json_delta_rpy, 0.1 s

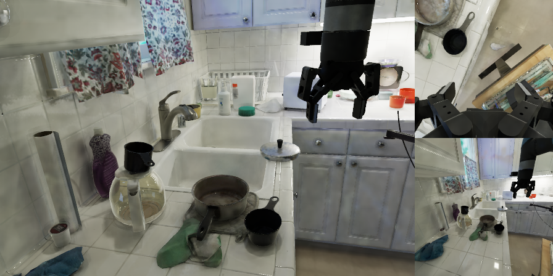R 329 1 317, 1 2 -100, -66 -75 -2, 85. Camera 170 549 492, 62 -69 -36, -76 -65 -6

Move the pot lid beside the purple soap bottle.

{"arm": {"position": {"x": 5.7, "y": -10.2, "z": -4.6}, "rotation": {"roll": -0.1, "pitch": -0.6, "yaw": 1.6}}}
